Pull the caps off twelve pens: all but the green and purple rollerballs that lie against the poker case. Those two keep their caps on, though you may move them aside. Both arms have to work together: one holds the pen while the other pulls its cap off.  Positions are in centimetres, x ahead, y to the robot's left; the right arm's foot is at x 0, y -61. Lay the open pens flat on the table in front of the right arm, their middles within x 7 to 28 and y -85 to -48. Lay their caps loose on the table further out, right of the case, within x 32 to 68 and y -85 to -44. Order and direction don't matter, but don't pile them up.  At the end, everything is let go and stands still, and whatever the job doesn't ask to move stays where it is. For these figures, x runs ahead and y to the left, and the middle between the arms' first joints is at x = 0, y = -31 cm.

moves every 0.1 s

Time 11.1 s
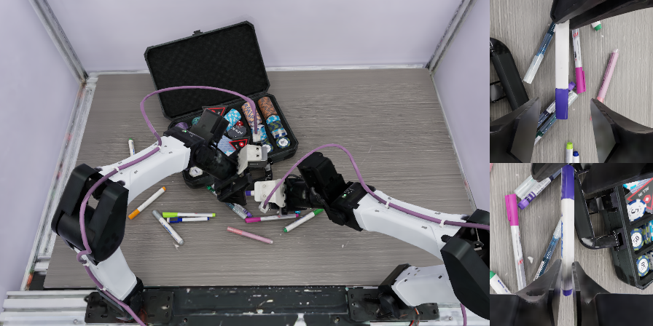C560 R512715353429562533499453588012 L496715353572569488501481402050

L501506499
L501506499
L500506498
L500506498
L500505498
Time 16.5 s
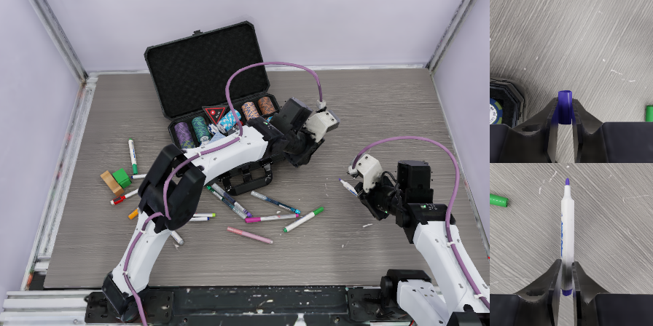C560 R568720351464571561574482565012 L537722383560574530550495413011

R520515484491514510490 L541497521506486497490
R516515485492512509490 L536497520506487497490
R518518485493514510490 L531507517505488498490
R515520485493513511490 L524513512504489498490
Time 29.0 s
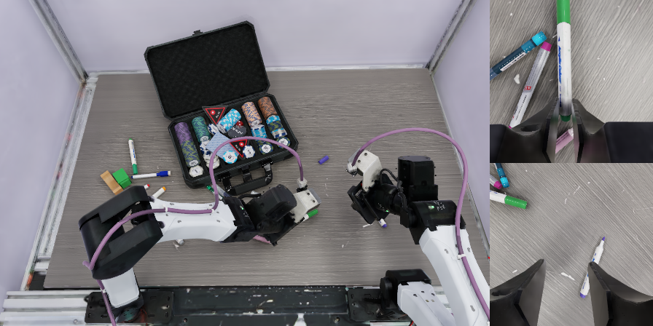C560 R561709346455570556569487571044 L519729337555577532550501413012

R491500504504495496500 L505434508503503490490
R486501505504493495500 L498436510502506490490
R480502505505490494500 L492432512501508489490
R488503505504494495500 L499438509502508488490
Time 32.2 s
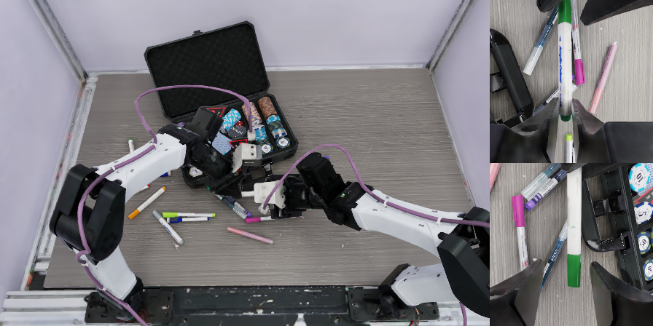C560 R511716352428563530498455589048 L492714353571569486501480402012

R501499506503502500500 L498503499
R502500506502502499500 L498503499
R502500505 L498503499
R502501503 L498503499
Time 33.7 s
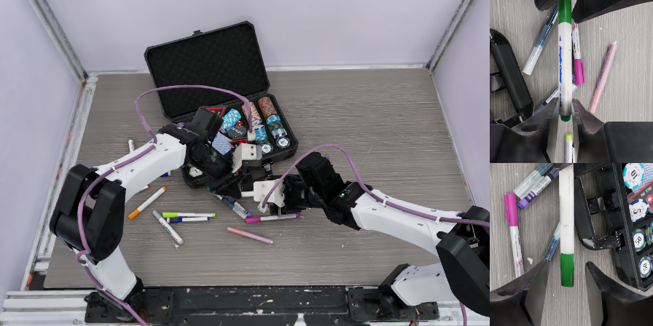C560 R511716353429563533499453588036 L492714353571569486501480402012

R505499501500500500485 L499503500
R504499500500499500466 L499503500
R503499499500499500475 L499502500
R503500499500499501486
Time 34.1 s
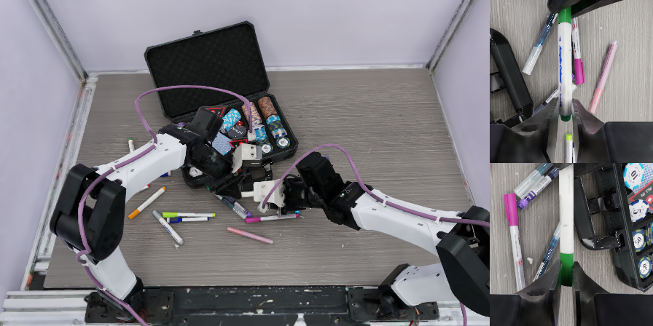C560 R511716353429563532499453588011 L492715353571569486500480402012

R503499500500500501490
R503499500500500501490
R503499499500500500490
R507502500500501499490 L496503499499499503490
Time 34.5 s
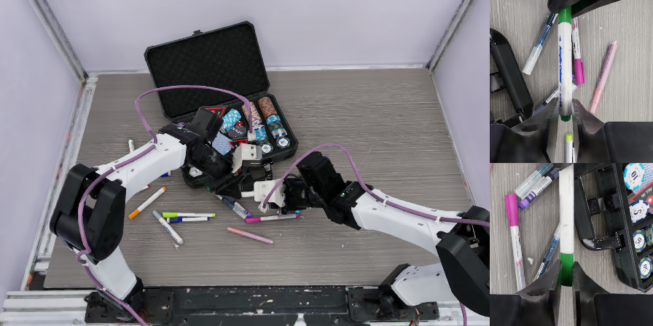C560 R511716353429563532498453588011 L492715353571569486500480402012

R511505501500503497490 L493506499499498504490
R516508501499504495490 L490508499498497506490
R521511501499505494490 L487509498498497508490
R530514501498506492490 L484511497497496509490
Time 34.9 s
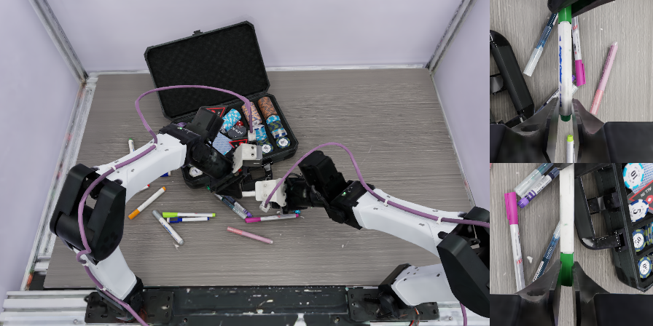C560 R512716353428562531498453589011 L493714353571569486500481402012

R538516501498507491490 L481513497496496510490
R545519501497508490490 L479514496496495511490
R545518499498507490490 L478514495495495511490
R536517493497504492490 L485507499498496507490
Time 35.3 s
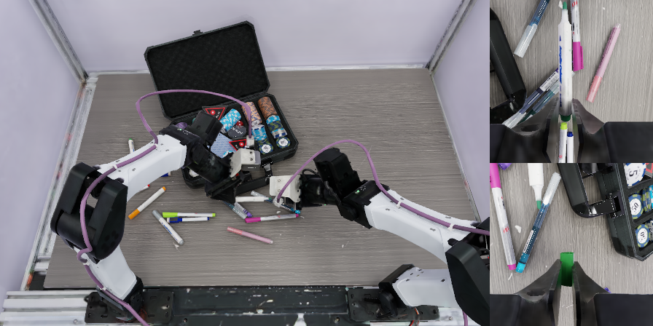C560 R523717357435566538503452588011 L488719351565575485505477403012

R531519490496502492490 L490502501499497505490
R536518494494503494490 L506501494501497502490
R542516497492503496490 L521501487503497500490
R533515495492502497490 L521500488503498499490
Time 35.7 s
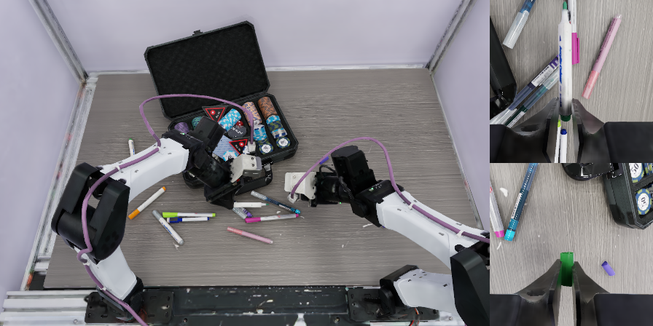C560 R535718360441568543508452588011 L488722347560578483506475403012

R529514497490502499490 L532493489506497496490
R525514500489503501490 L537487494509495494490
R531513508487506503490 L543487491510495493490
R524509509489506502490 L538486493509496493490
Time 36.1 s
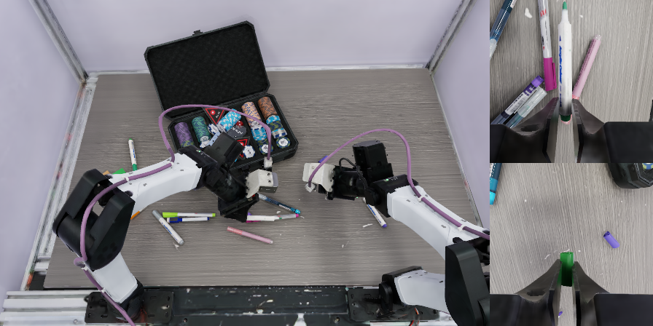C560 R545721362444571543514457589011 L495724341560579484505477403012

R519505511490505504490 L539487495509495492490
R517505513489506505490 L540487496509493492490
R523507517487509506490 L546487492510493492490
R518507512489507505490 L541484494509495492490
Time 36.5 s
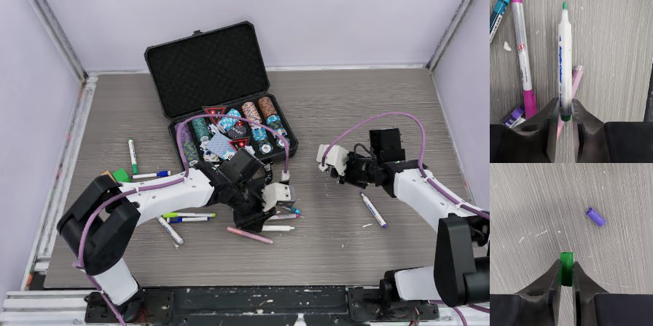C560 R555721371447572544527464590011 L506726334560579488504482402012

R516507511489507506490 L541484495509494491490
R517506512489508508490 L542485496508493491490
R519506516488509508490 L543487494508493491490
R525507519487512509490 L548489488507495491490
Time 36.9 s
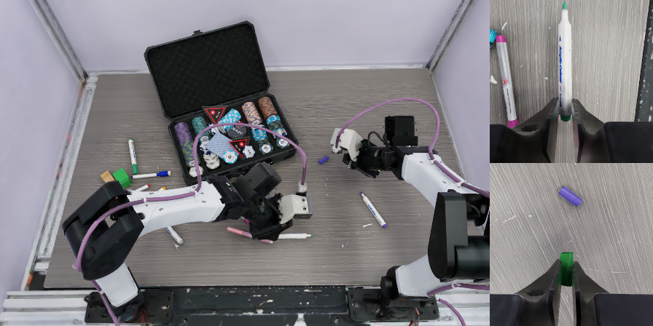C560 R564721378449573546537470588011 L515725328562578492504487401012

R522507518487512510490 L550491488507494491490
R519507516487512511490 L548491491507494491490
R521508516487513512490 L552487492508493490490
R520508517487514513490 L557482493508493488490
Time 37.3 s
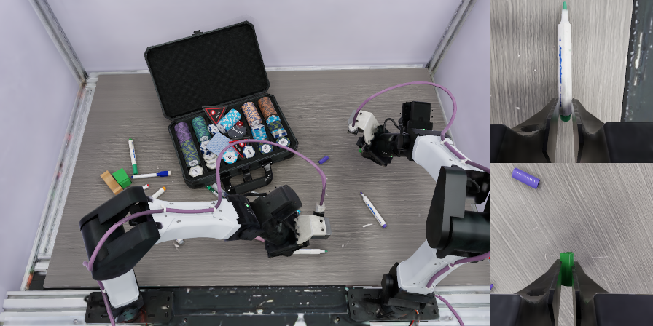C560 R574722387451572549550477584011 L524729320561579495503491400012

R518507516487513513490 L558479495508493487490
R519510517487514513490 L558482494508494487490
R517512515488513513490 L554486494507494488490
R514514512489512513490 L549487496506494488490
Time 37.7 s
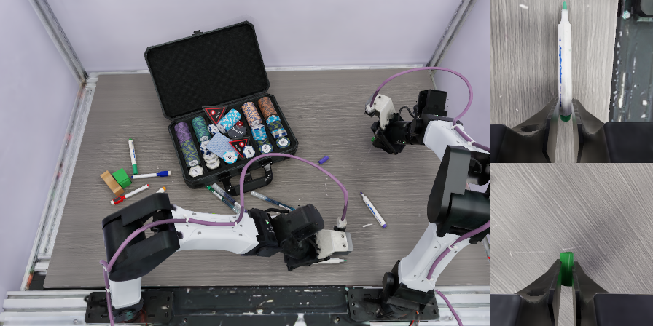C560 R582722395453572551561485578011 L534731315562578499503496400012

R507520506490509512490 L541490500505494488490
R500522502491506510490 L534490505504494488490
R496522501493504509490 L531489507503494488490
R496519502495503508490 L528490507503495488490
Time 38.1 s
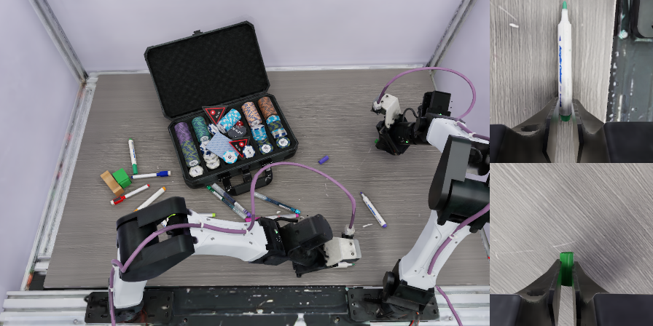C560 R586729397452572550568494573011 L539735313564577502505499400012

R496513503496503507490 L524490505502496490490
R495511502497502506490 L521492504501496491490
R493511501497501505490 L518493504501497492490
R493512500497500505490 L516495503501497493490
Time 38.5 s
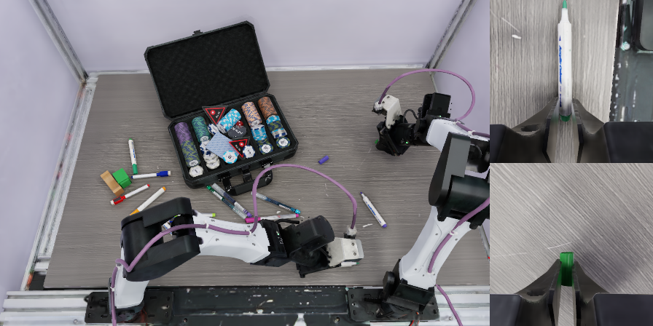C560 R587731398453572551569494572011 L542735314567575503505500400012

R492514499497500505490 L514497503501497494490
R492516497497500505490 L512500503500497494490
R492514497497500505490 L511500502500497495490
R491512495496500505490 L509500502500497496490
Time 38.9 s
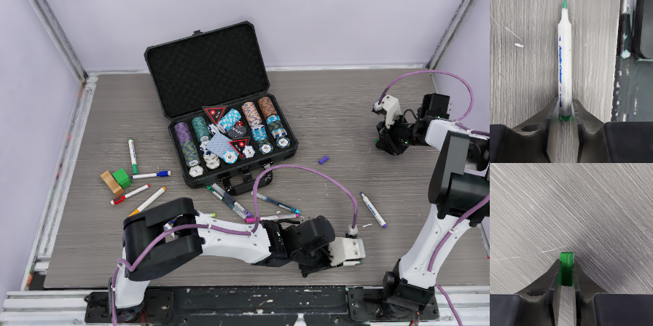C560 R588732400453571552569493572011 L543735314569573504505500400012

R491513492495500505490 L507501502500497497490
R490512491494500505490 L506501501500497497490
R490512491494500505490 L506500501500497497490
R490512491494500505490 L505501501500497498490
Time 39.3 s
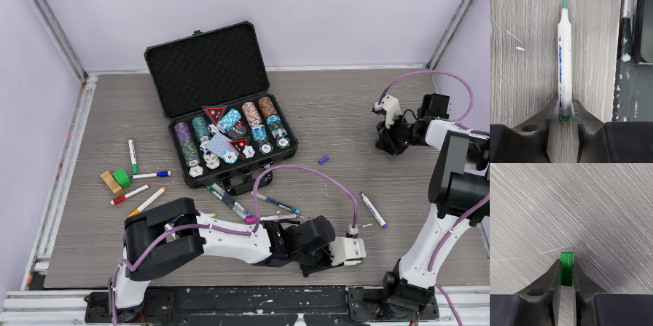C560 R588733400452571552569494572011 L544735314570572504506500400012

R491512491495500505490 L504501501499497498490
R493508492496500504490 L502501500
R495505494497500503490
R498501497
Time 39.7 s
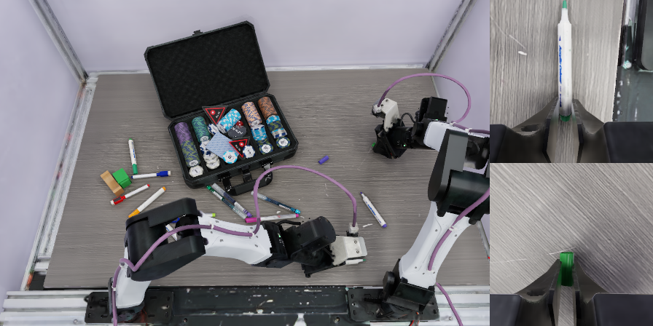C560 R586735398450571550570498572011 L545735315571570505508500400012

R499501498
hold
hold
hold
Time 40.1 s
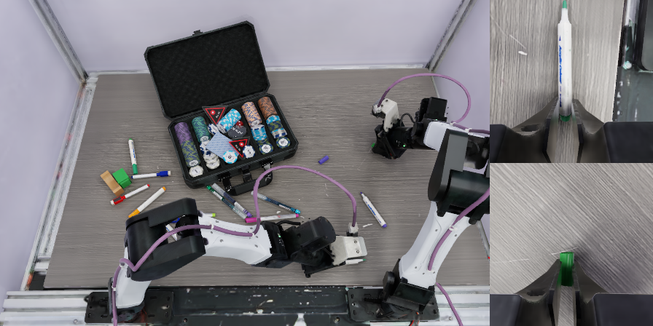C560 R586735398449571549570500572011 L545735315571570506508500400012

hold
hold
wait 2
R501499501500500499514 L499501500500501501514
R501499501500500499510 L499501500500501501510
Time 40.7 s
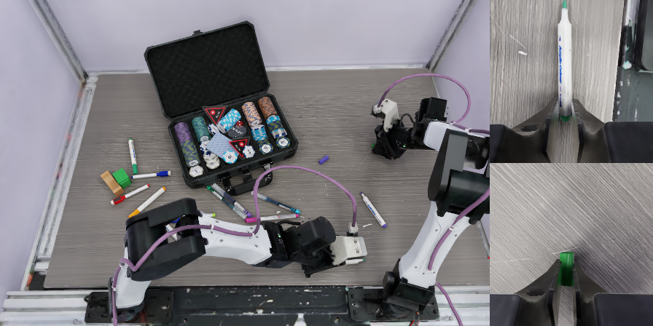C560 R586735397449571549570500572016 L545735315571570506509500400017

R501499501500500499509 L499501500500500501509
R501499501
R501499502
R501499502
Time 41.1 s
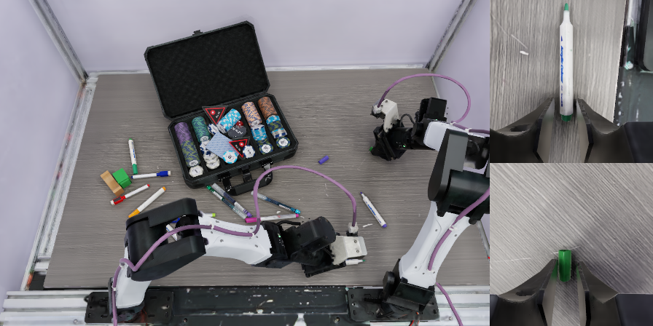C560 R586735397449571549570500572021 L545735315571570506509500400022

R501483502 L498484499
R501467501 L498468499
R487452492504496497500 L484454505500504501500
R474439485508491495500 L472439510501507499500
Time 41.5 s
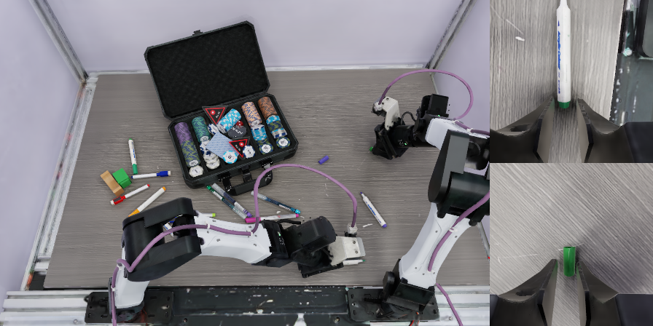C560 R584730396449572547569502572021 L541734314566575504508499400022

R463444477510488494500 L468440516502509495500
R458461471509486493500 L466449522502510492500
R460483467506486493500 L463469521502511493500
R474497474503490494500 L475482512502511494500
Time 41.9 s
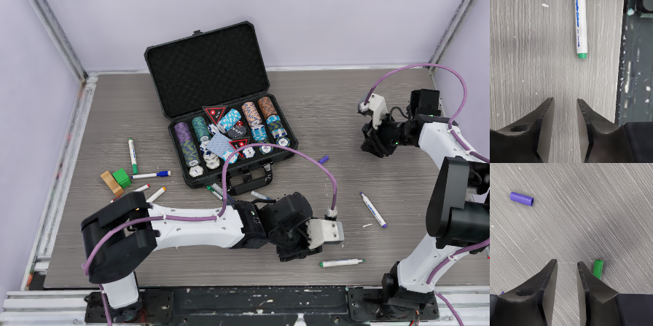C560 R571717388445569546558493581021 L528725320565576500503498400022

R475496477505490494508 L477484510502512494504
R474492479508490493508 L480479511503513491500
R471489478509489493506 L478476514503512490500
R467486479512487493505 L474476518504512489500
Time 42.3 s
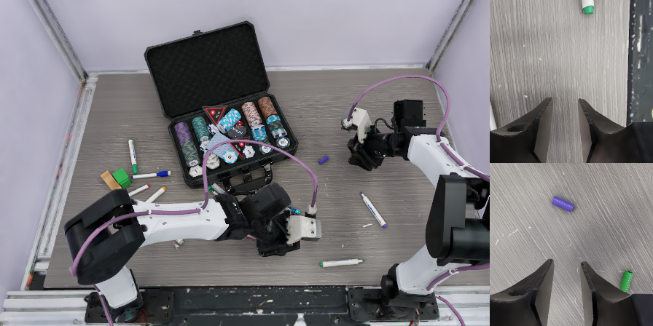C560 R562717380442570541549490587029 L517727323563577494496496400025

R468485481513487493505 L474477517504513489500
R470489481512489494500 L475479515504514490500
R469489481512489494506 L474481515504514491507
R469489482513489495506 L474482514504514491507
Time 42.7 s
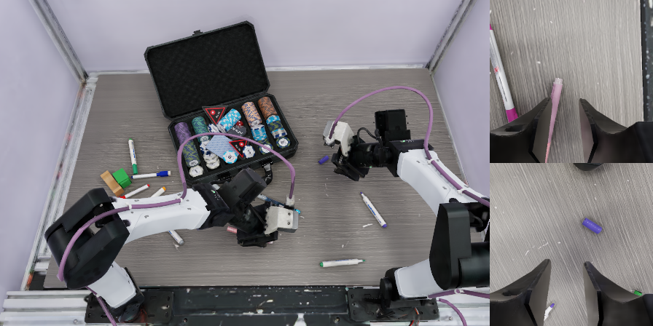C560 R551715372439569538536481591036 L506726328564576489488496401029

R471489483513490495500 L475483512503514491505
R471489483512490496500 L475483511503514491500
R474489486512491496500 L478483510504514491500
R477491488511493497500 L481484508504513491500
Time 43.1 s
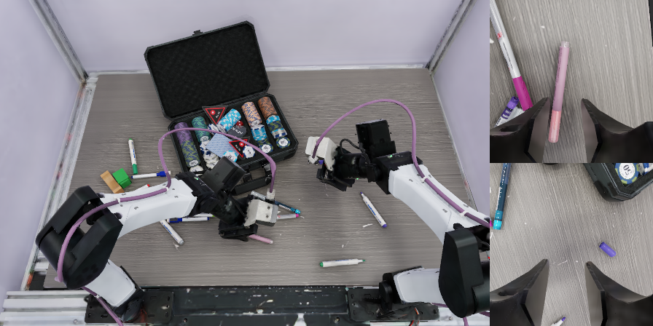C560 R541712365436568536523473593038 L496727332563576484481495402031

R481492491510494497500 L484484506504511491500
R485493493509496498500 L488484505504510491500
R488493496508498499500 L492483504504509491500
R491494497507499499500 L495483505504508491500
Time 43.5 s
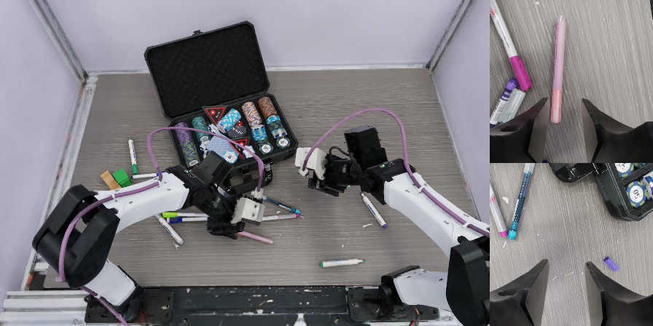C560 R535711361435567534516468593038 L490727333562576480475495403031

R493494499506500499500 L499483505504506491500
R494494500506500499500 L500482506504505491500
R494494500506500500500 L501483506504505492500
R493494499506500500500 L500483507503505492500
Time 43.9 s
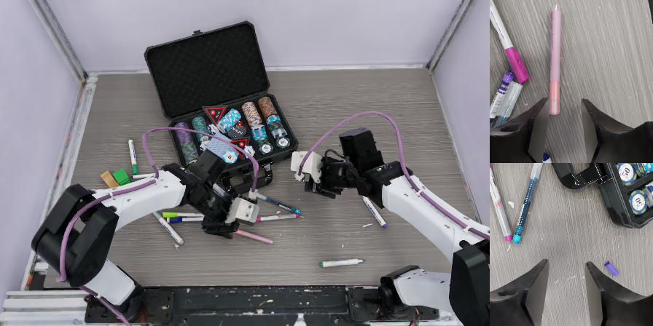C560 R533711359434567534513466593038 L487728333562575478472495404031

R493494499506500500500 L500483508504504492500
R495494500506500500500 L503482508504504491500
R498495502505501500500 L506482508504503491500
R500496504505502501500 L509482507504503491500
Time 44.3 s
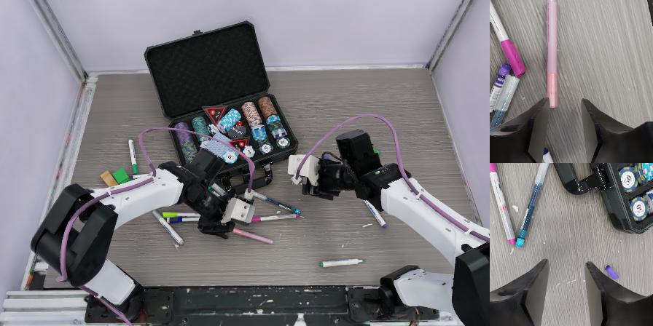C560 R531710358434567534512465593038 L485728333561575476470494405031

R500496504504502501500 L509482508504502491500
R500496504504502501500 L509482508504502492500
R500495504504502501500 L509482508504501492500
R500495503504502500500 L509483508504501492500
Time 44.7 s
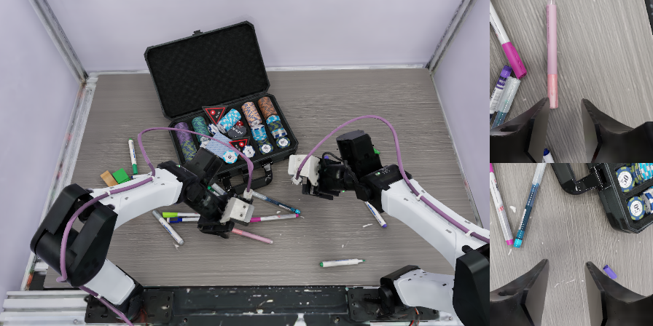C560 R531710359434566535513463592038 L486727333563574476469496405031

R500497502 L508484508504501494500
R499499501 L506489506503501495500
L504495504
hold
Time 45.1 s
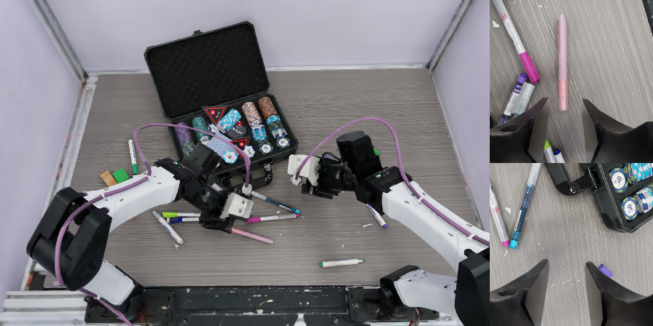C560 R531709359434565538514461591038 L488723335567571477468500405031

hold
hold
hold
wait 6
L498511501
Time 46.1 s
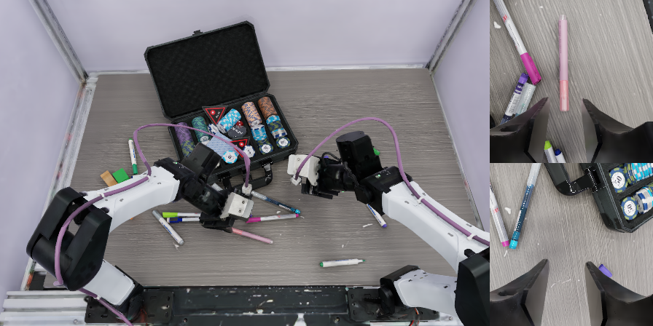C560 R531709359434565538514461591038 L488723335567571477468501405031

L497520502500499501500
L497521502
L496524499
L497521500
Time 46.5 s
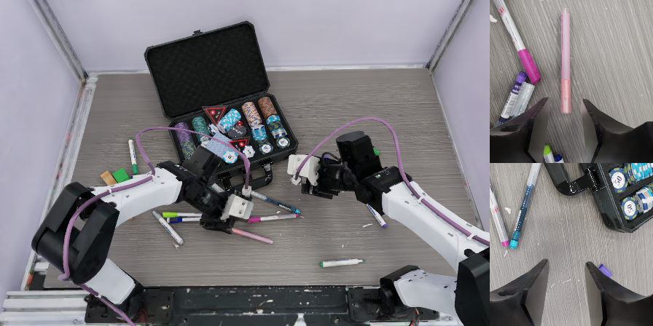C560 R531709359434565538514461591038 L488727336567571478468500405031

L497520500
L497520499
L498517499
L498516499
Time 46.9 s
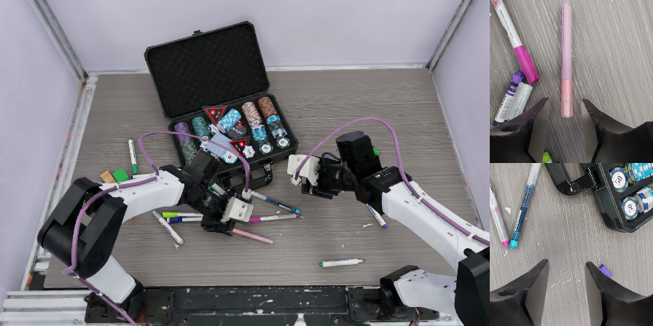C560 R531709359435565538514461591038 L488732336567571478469501405031

L497513498
L497514497
L497514497
L497513497
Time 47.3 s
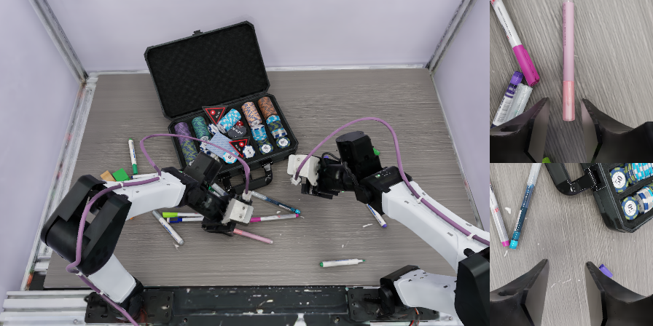C560 R531709359435565538514461591038 L488734337568570479469501405031

L496510497
L496507497
L496506496
L496506496
L496506495
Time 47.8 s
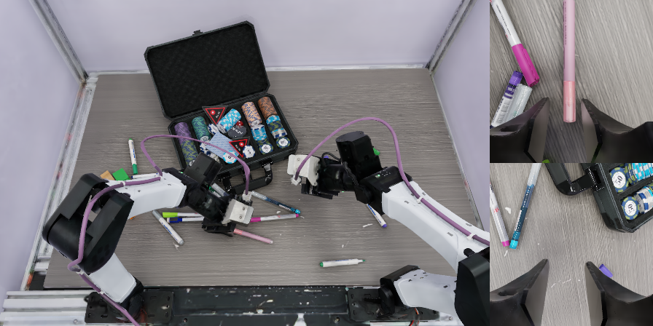C560 R531709359435566538514461591038 L488735337568570479469502405031

L496506496
L497505497
L498504498
L498504498
L498504498
L498504498
L498504498
L498504498
L498504498
L498504498
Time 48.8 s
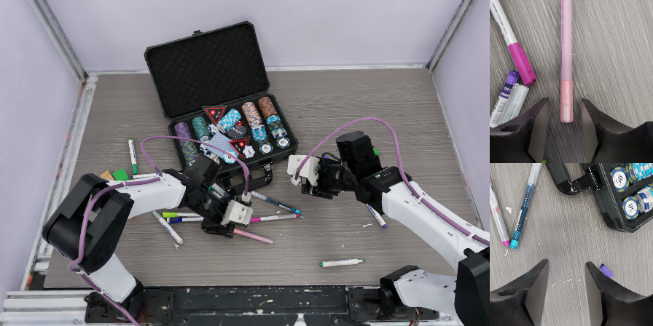C560 R531709359435566538514461591038 L488735336568570478469501405031

L498504498
L498504498
L498504498499500502468
L498504498499500502468
L498503499500499502480
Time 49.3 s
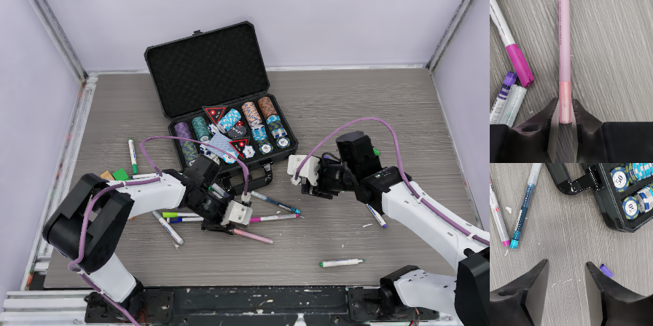C560 R531709359435566538514461591038 L488735336568570478468500405011

L498503500500499503490
L498503500500499503490
L497503501500499503490
L497490501
L498476500
L500462505499497503490
L504448511498495502490
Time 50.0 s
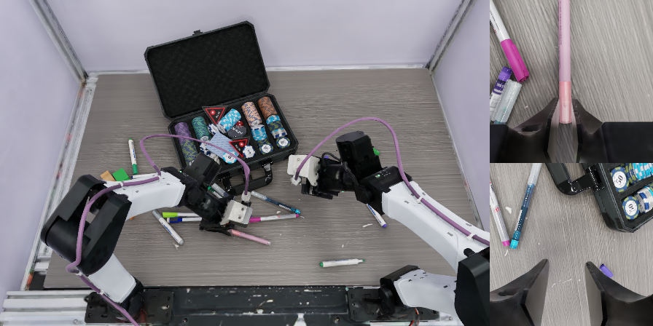C560 R531709359435566538514461591038 L486734335566571476469497405011

L508444516499493500490
L512452522494488501490
L513462525488482502490
R492500495502497500509 L515470531485478502490
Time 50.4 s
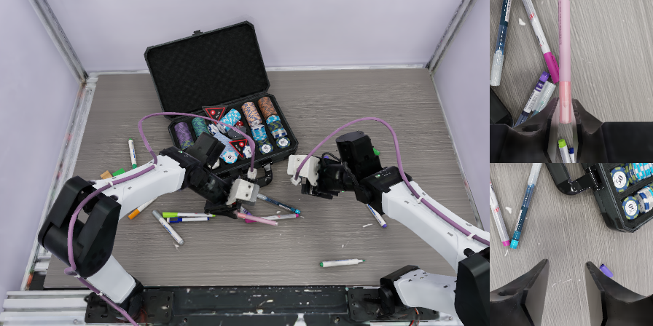C560 R531709359435566537513461591039 L491721343568571481477495403011

R484501489503494500509 L516476533484476502490
R473502483506490500511 L513480527485479502490
R470500484508490500506 L512480522488482501490
R478496492509494501500 L509481516492487500490
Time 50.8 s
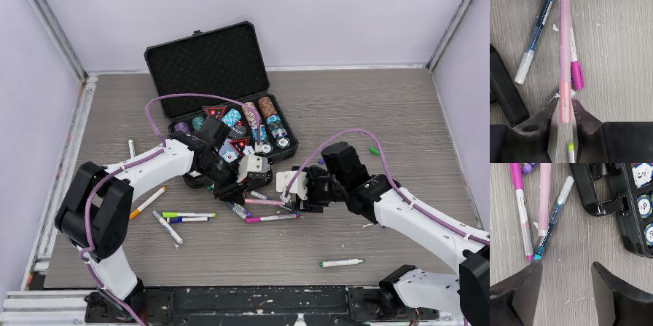C560 R523713351431566528501461592051 L495719351569571484494483402011

R481495500510497502500 L505483510495491499490
R483496506509500502500 L503484506497494499490
R483497506509500502500 L503484506499495499490
R484500510507502502500 L503484505499496499490
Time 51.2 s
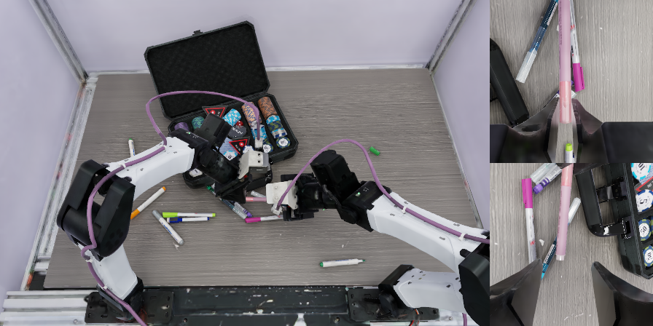C560 R517713349429564528495456590051 L495719351569571484499479402011

R489503512505504501500 L504484506500497499490
R492502514504505501500 L503486505
R493500514503505502500 L502490503
R495497513504504502500 L500495500
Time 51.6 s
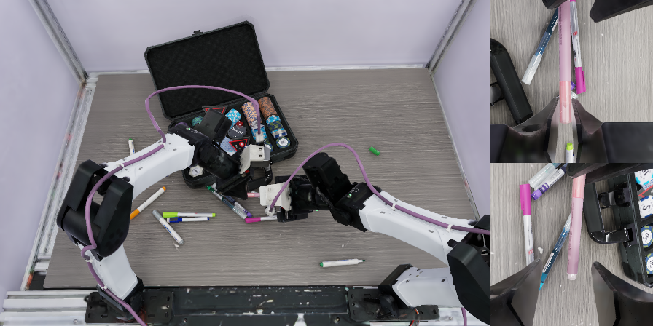C560 R514716350429565528495456589051 L496716353570570485500479402011

R495497512503504502500 L500496500
R494498512504504502500 L500496501
R493498511503504502500 L500496501
R494497511503504502500 L500496501
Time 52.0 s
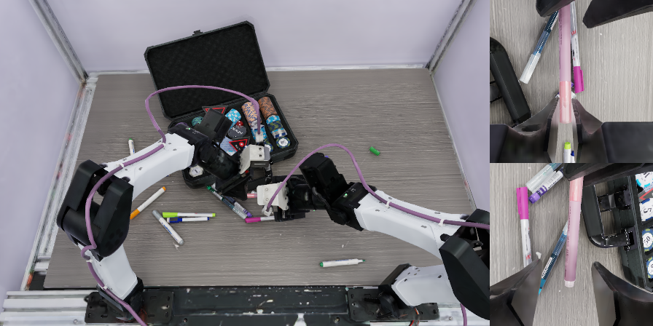C560 R513718351429565528495456589051 L496716353570570485501478402011

R496495510503504502500 L500496501
R498493510504504502500 L500497501
R498492509504504502500
R499493509503504502500
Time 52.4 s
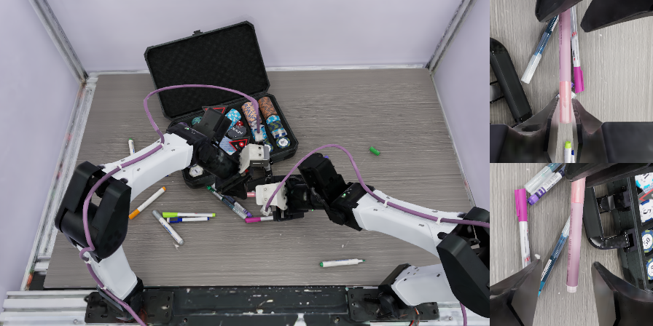C560 R512718351429564529496455589051 L496715353570570486501479402011

R499493508503503502500
R499494507502503502500
R500495506502502501500
R500496504
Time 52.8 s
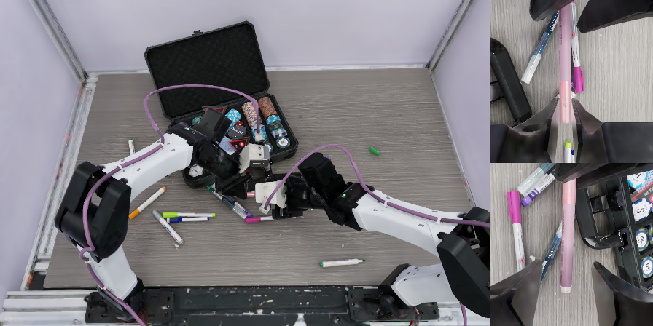C560 R512717353429563532498454589051 L496715353570570486501479402011

R500497503
R500497502
R499497502
R499498501
R499498501
R500498501
R500498501
R499498501
R499498501
R499498501
R500498501
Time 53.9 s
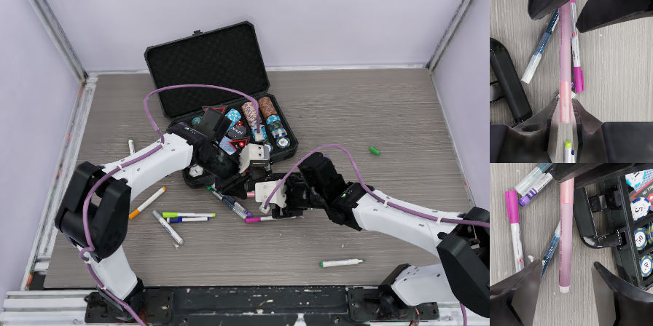C560 R512717353429563532499453588051 L496715353570570486501479402011

hold
hold
hold
R499499499500500500474
R499500498500500500474
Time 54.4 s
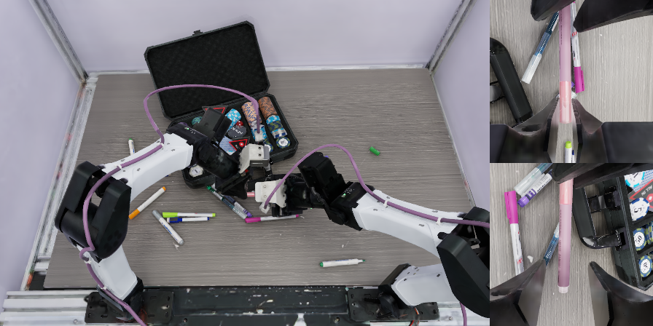C560 R512716353429563532499453588035 L496715353570570486501479402011

R500500498500500500460
R500501499500500500473
R500501499500500500482
R500500499500500500490
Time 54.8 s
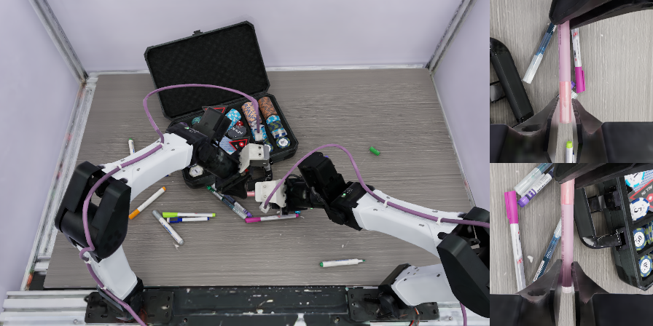C560 R512716353429563532499453588010 L496715353570570486501480402011

R500500499500500500490
R500500499500500500490
R504503499500501499490 L497503499499499501490
R508506500499503497490 L494505499499498503490
R512509500499504496490 L489507498498498504490
R515512501498505494490 L484509498498497506490
R518514500498506493490 L475511497497497507490
R520516499497506492490 L466513497497496509490
R522519498497507491490 L458514496496496510490
R526522497496508489490 L451517494496495512490
